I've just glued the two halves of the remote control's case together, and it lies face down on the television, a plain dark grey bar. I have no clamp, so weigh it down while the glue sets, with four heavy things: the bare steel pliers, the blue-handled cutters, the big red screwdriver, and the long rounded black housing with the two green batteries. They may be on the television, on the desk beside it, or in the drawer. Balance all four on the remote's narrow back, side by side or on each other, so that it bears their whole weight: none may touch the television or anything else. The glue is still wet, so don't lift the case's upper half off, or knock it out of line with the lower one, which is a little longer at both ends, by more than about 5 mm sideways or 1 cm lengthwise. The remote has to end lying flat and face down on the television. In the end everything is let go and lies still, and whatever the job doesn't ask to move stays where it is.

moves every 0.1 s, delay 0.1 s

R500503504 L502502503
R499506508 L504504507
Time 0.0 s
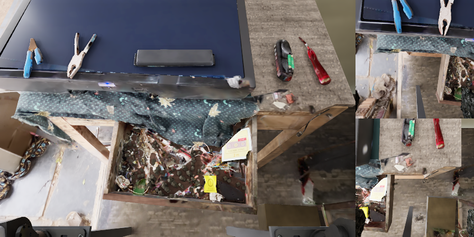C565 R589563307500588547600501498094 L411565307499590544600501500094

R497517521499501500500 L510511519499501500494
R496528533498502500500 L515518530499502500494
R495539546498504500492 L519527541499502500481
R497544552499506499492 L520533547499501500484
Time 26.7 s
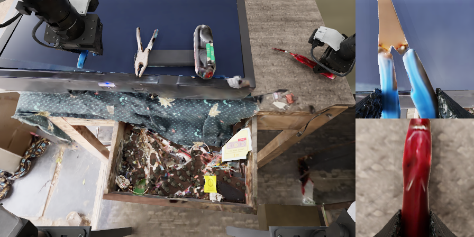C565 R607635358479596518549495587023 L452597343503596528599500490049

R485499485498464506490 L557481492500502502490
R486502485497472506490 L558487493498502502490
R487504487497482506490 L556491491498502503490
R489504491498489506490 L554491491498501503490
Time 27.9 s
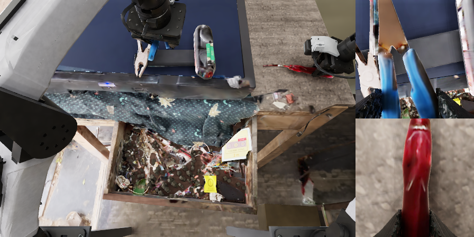C565 R605637355474596509518495598023 L491591340507596527597500478049

R492502494497498505490 L495499498500497503490
R494502493497499504490 L495499498500497503490
R496501494497500503490 L497499500
R498498497
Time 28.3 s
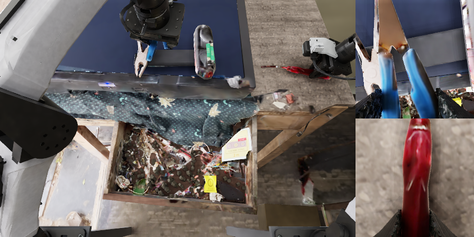C565 R603638354470595507517498599023 L490590340504596528598501480049

R500497499
R501497500
R502498501
R502498503
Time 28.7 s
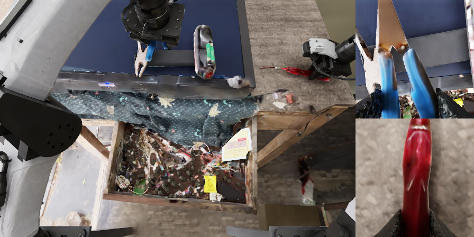C565 R602638353469595506517500599023 L489590340503596527598503481049

R502498503
R501498503
R501498502
hold
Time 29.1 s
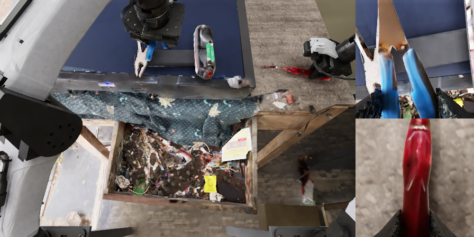C565 R603637353469595506517499599023 L489590340503596528598502481049

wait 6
R501499501501500499514
R501499501501500499509
R501499501501500499507
hold
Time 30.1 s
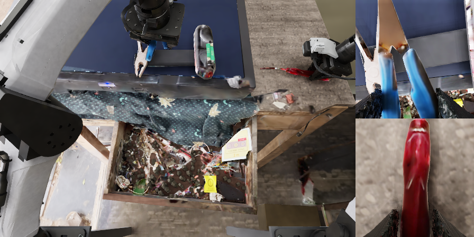C565 R603637354469595506517499599032 L489590340503596528598502481049

hold
hold
hold
R501496500 L501502502
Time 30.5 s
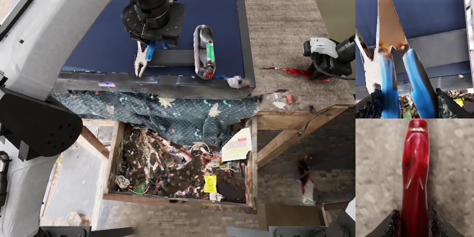C565 R603637354469595507517498599032 L489590340503596528598502481049

R502492499 L501504504
R503482498499502499500 L501510508
R505473498498504499500 L501515512500499499490
R504468498494516497500 L501519515
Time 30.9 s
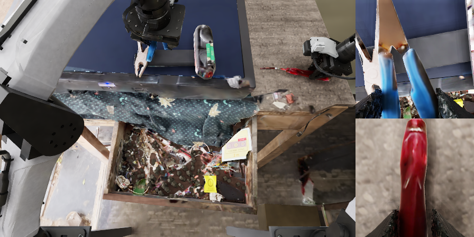C565 R603635355470595508517497598032 L490592341503596527598503481049

R503469495490527496500 L502524514
R499478491484541495504 L501523513
R498480491482552493500 L500518512502499498490
R495479494483559491506 L499508512504499497490
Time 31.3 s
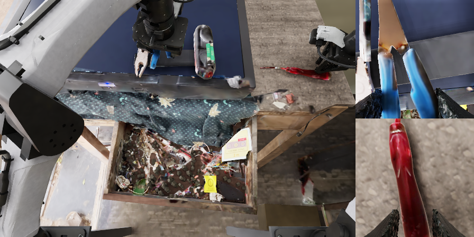C565 R605630355476597507548506588035 L491603342500597523598505480049

R493477496485562489500 L499499511505499496490
R494475497488565488505 L498493510506499495490
R497473498491567486500 L496493507505499496490
R499473499495568485500 L495494505504499497490
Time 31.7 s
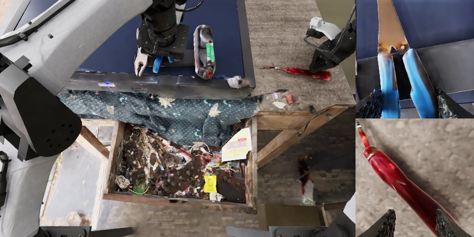C565 R602629354487599502588511545041 L492606343501597525598504481049

R499475499497569485500 L495495505503499497490
R499477500500569485500 L494495504502499498490
R500481499502569485500 L494494504502499498490
R500484498505569485500 L494494504502499498490
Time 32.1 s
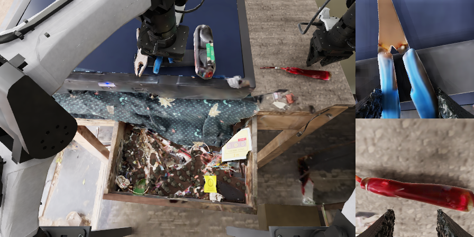C565 R600626355500600501599500484041 L492606343502597526598504481049

R501486498508569484500 L494494504502499498490
R502486501512569484500 L494494504502499498490
R503485506516569483500 L494494504502499498490
R503485507519568483500 L495494504
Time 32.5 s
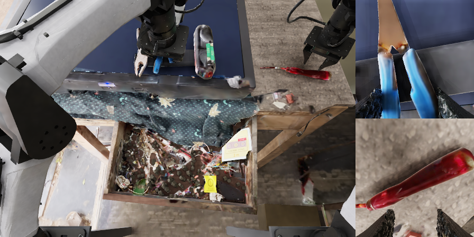C565 R598626353513599500569491428041 L492606344502596526598503481049

R503486507521568483500 L495494503
R504486506523564484500 L498495501
R504486506524561484500 L500495499
R506485506522549486500 L502495498
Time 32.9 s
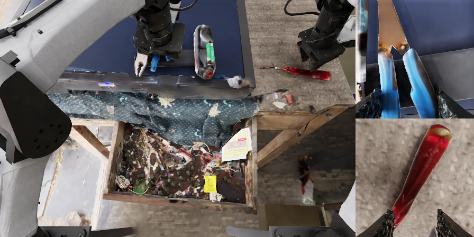C565 R596626353526597501514497401041 L490606345502596527598503482049

R507484506519538488500 L502495498
R508484504514525490500 L502496498
R508483503510515492500 L502496498
R507484503507508493500 L502496498
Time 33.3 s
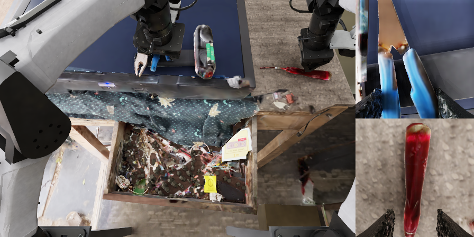C565 R596626354532595504485509402041 L490605345503596527598502482049

R506484502505504493500 L501498498
R506485501504502493500
R505485501503502494500
R504487501503501495500
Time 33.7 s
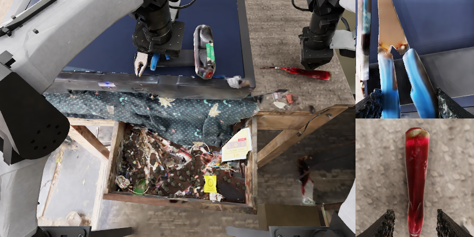C565 R597625354534594505482512402041 L490605345503596528598502482049

R503491501502500496500
R502495501
hold
R500502500
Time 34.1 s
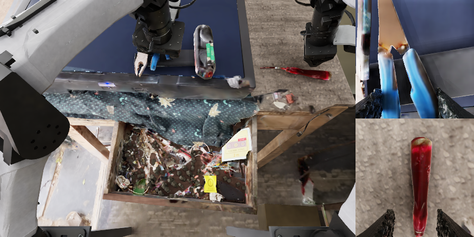C565 R598622355538592507482515403041 L490605345503596528598502482049

R500503500
R499503500
R499503500
R499503500
R499502500
R499502500
R499502500
R499502500
R500502500
R499502500
R500502500
R500502500
R500502500
R500502500
R500502500 L500500500500500500514
R500502500 L500500500500500500509
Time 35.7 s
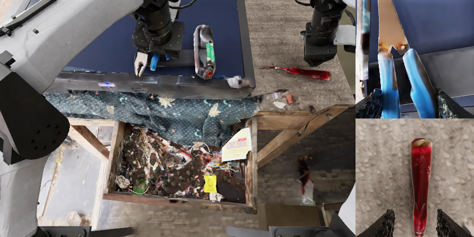C565 R598622355538592507482515403041 L490605345503596528598502482049

R500502500 L500500500500500500508
R500502500
R499502500 L500502500
L500503500
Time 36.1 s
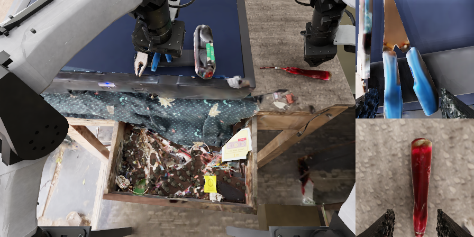C565 R598622355538592507482515403041 L490604345503596528598502482058

L500503500
R501506500498500500500 L500499499
R503511500 L500494498
R509522499495500499500 L496485496
R514533499493499498500 L491476495
R518539497493499498500 L480471493
R522538497495500498500 L470470489
R520527496497501498500 L472475492
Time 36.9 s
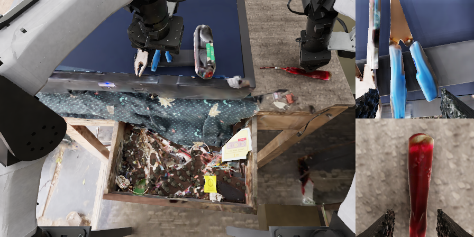C565 R600631354538592502484509402041 L487598343504596528598502481058

R516520498 L465481492500499500509
R511517499 L463489492499500501509
R509517498 L463494492498500501505
R508516497 L462490496501500499505
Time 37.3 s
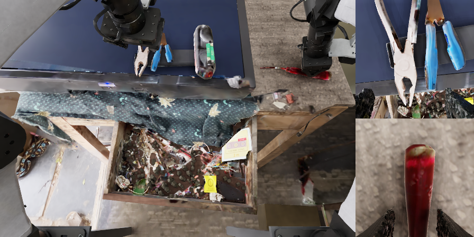C565 R602634355538592503484510402041 L475592338502597526598503482066

R508515496 L463489497502501498505
R507513496 L466491497
R507512495 L477492502503502498500
R507511495497501499500 L483496504503502498500
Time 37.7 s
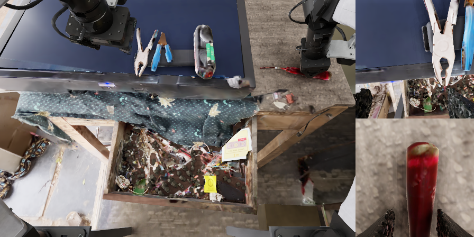C565 R602635355538592504484511402041 L462588335502596526599503483070

R507511494497501499500 L486500504
R507510494497501499500 L486501503
R507510494497501499500 L487499504
R507509495 L490498505503500498500
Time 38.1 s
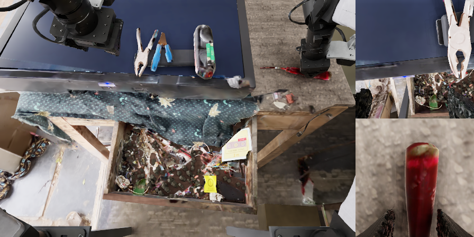C565 R603636355538592503484510402041 L457589334502597526598503482070

R505505497 L492498505
R502502499 L495499506
L494500506
L494500506
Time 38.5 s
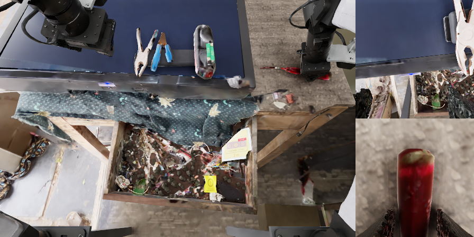C565 R604638354538592501483508402041 L455588333502596526598503481070

L493500505
L495499506
L498499506
L500499507
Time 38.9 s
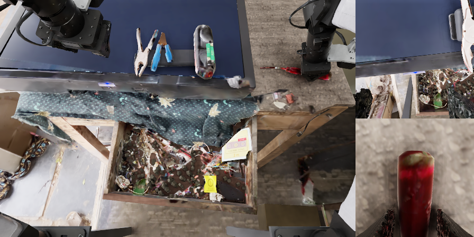C565 R605638354539592501483508402041 L453588333502596526598503481070

L500500507
L500500507
L500500507
L500500506
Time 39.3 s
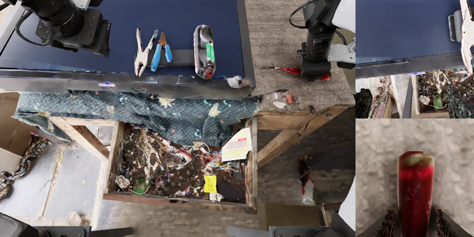C565 R605638354539592501483508402041 L453588334503596527598502481070

L500500504
L501500502
hold
hold
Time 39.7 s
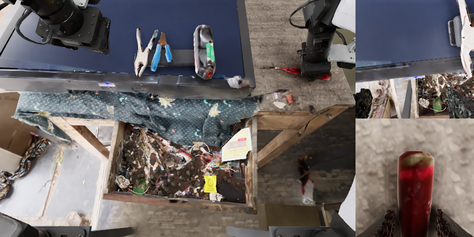C565 R605638354539592501483508402041 L453588335504596528598501482070

hold
R500499500500500500460
R500499500500500500460
R500499500500500500477
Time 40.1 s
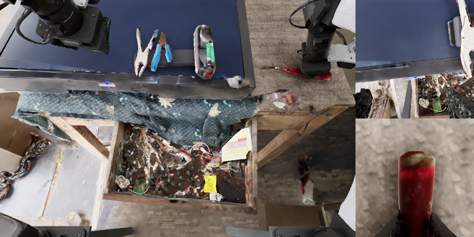C565 R605638354539592501483508402024 L453588335504596528598501482070

R500499500500500500477
R500499500500500500477
R500495500
R500491500
R499476498500495500490
R498460497501491499490
R493439494501483499490
R488418492503478499490
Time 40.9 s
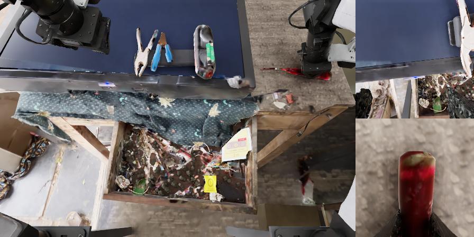C565 R605636353539592501489506401024 L453588335504596528598501482070

R478405490504473499490
R467406487504470499490
R454420483501469499490
R447432481499468500490
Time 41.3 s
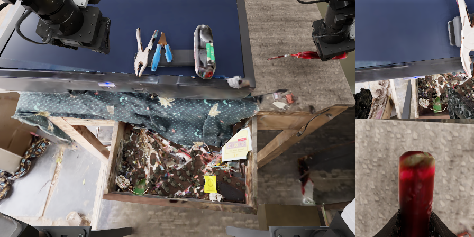C565 R598610352539590516515511402024 L453588335504596528598501482070

R440443479498469500490
R437446480500469501490
R431448483502470502490
R427448484504470502490
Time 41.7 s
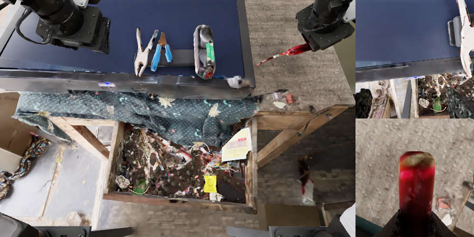C565 R579599348535591523545505411024 L453588335504596528598501482070

R424453486505470503490
R423458485505470503490
R423463485505470504490
R423466486505470504490
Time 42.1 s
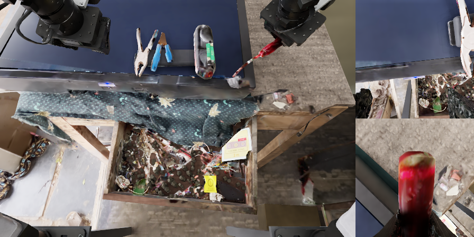C565 R554592345527591532570504429024 L453588335504596528598501482070

R424471488505471504490
R424476491505471504490
R425485493503472504490
R425495496501472503490
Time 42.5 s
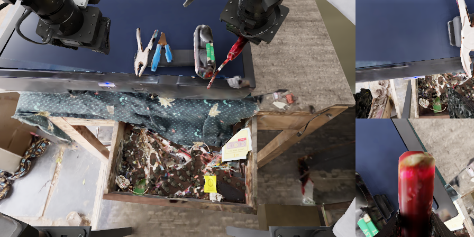C565 R531586341515589543588508453024 L453588335504596528598501482070

R427504499500474502490
R429506500500475502490
R439505502500481503490
R449503504500485503490
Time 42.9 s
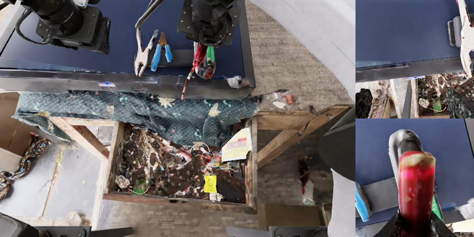C565 R509590342506589545597506476024 L453588335504596528598501482070

R466500504500491503490
R478499502500494503490
R489497497499497503490
R492494495499497503490
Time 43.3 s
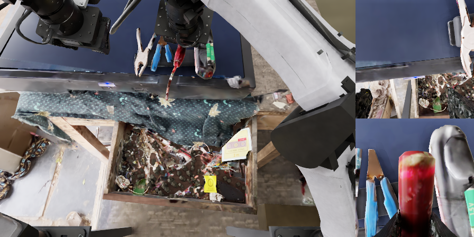C565 R502592344504589545598505481024 L453588335504596528598501482070

R491492496500497504490
R490493497500497504490
R490494497500498504490
R490494498500498504490
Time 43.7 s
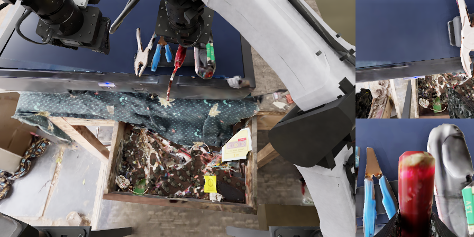C565 R502592344504589545598505482024 L453588335504596528598501482070

R492495497500498504490
R494497497500498503490
R497499498
R498493501502499502490
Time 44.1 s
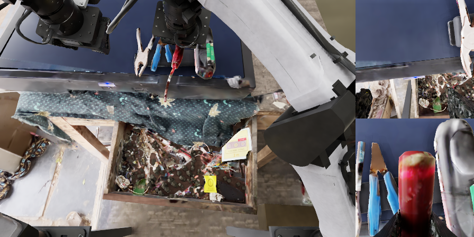C565 R501594343503591542598505483024 L453588335504596528598501482070

R498487503504500503490
R499485503504500503490
R499486502504500503490
R500486501504500503490
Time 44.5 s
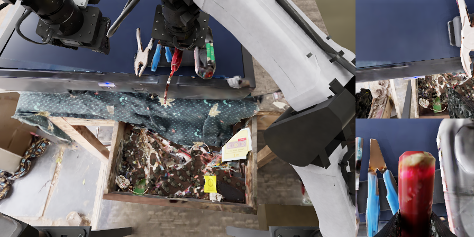C565 R500594343502590543598506484024 L453588335504596528598501482070

R500488501503500502490
R501495500
R500504501
R501508500
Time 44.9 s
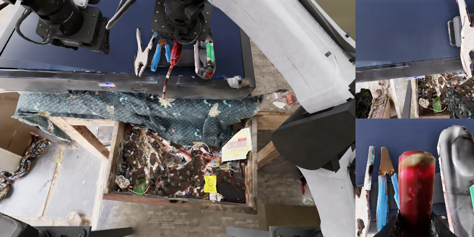C565 R500589343498589546598510484024 L453588335504596528598501482070

R501507500
R501507500
R501507500
R501507500
R501507500
R501507500
R501507500
R501509502
R501510505
R502516510
R503521515
R503522517
R502524518
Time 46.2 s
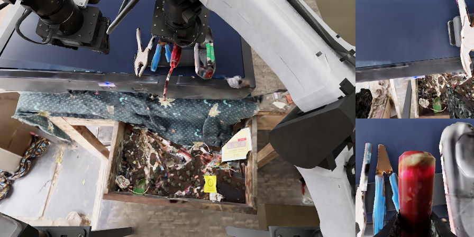C565 R499593344500589545599508485024 L453588335504596528598501482070

R502518516
R500513513
R499510511502501503490
R500511509
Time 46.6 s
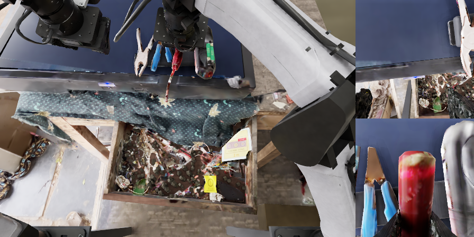C565 R500601347502590543599505485024 L453588335504596528598501482070

R500504508502501504490
R500499509503501504490
R501498507503501504490
R501493507503500505490
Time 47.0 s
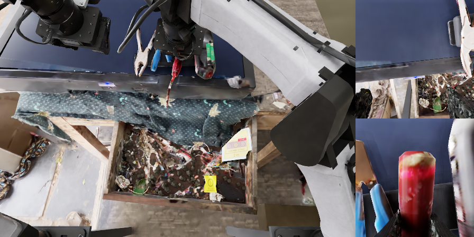C565 R500606347503591542599504485024 L453588335504596528598501482070

R501492506503500505490
R501490505503501505490
R502492504503501504490
R502492504502501504490
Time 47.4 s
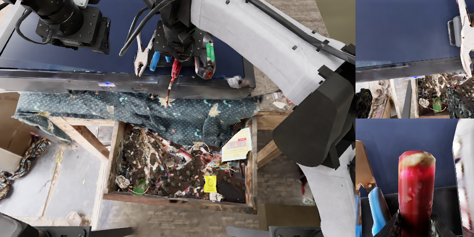C565 R500606348502590543599505485024 L453588335504596528598501482070

R502493504502501504490
R502493503502501504490
R502493503502501504490
R503493503501501503490
